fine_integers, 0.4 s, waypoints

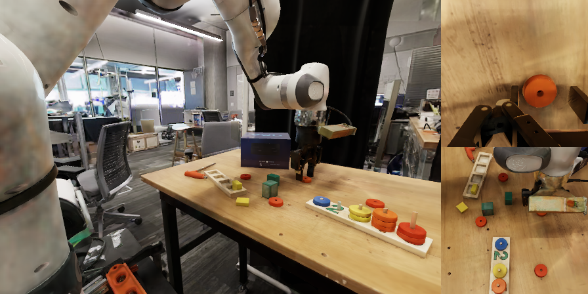R 676 5 17, -1 0 -100, -100 8 1, 54. Camera 64 -299 254, 62 75 -21, 77 -64 -2
67613,537,1733,21182,-23048,-86,5395

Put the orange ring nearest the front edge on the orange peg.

67691,697,1424,21267,-23118,12,5409
